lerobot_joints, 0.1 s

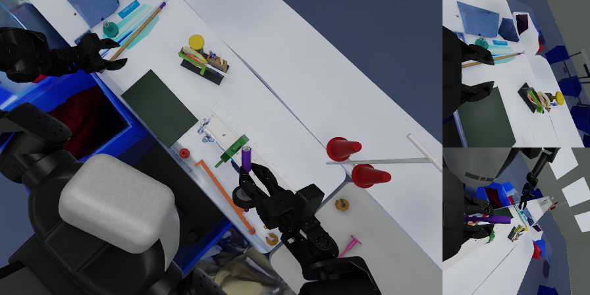R joints -16 -85 -12 -135 -110 61 21, 305 -129 413, 14 79 -60, 85 -40 -34, 23. L joints -23 120 -82 -131 70 -10 17, 294 471 153, 65 -1 -76, -29 -93 -24, 46. Camera 263 -78 1104, 5 5 -100, 71 -70 0
{"right_j1.pos": -15.7, "right_j2.pos": -85.3, "right_j3.pos": -11.6, "right_j4.pos": -134.8, "right_j5.pos": -109.7, "right_j6.pos": 61.0, "right_j7.pos": 21.4, "right_grip.pos": 25, "left_j1.pos": -23.0, "left_j2.pos": 119.8, "left_j3.pos": -81.6, "left_j4.pos": -131.3, "left_j5.pos": 70.3, "left_j6.pos": -9.7, "left_j7.pos": 17.3, "left_grip.pos": 50}

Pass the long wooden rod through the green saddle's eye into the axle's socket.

{"right_j1.pos": -16.7, "right_j2.pos": -96.3, "right_j3.pos": -10.3, "right_j4.pos": -135.1, "right_j5.pos": -95.6, "right_j6.pos": 57.7, "right_j7.pos": 37.0, "right_grip.pos": 0, "left_j1.pos": -23.0, "left_j2.pos": 116.7, "left_j3.pos": -75.1, "left_j4.pos": -124.4, "left_j5.pos": 85.2, "left_j6.pos": 0.4, "left_j7.pos": 10.6, "left_grip.pos": 39}
